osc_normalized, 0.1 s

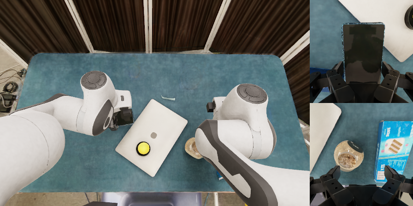R 372 -233 151, -17 0 -99, 9 -100 -2, 85. L 451 169 93, -4 1 -100, -97 -23 3, 70. Camera 228 -14 878, 36 2 -93, 7 -100 1

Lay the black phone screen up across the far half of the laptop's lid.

[-0.001, 0.002, 0.000, 0.000, 0.000, 0.000, -0.99, 0.014, -0.174, 0.002, 0.002, -0.003, -0.150, 0.29]
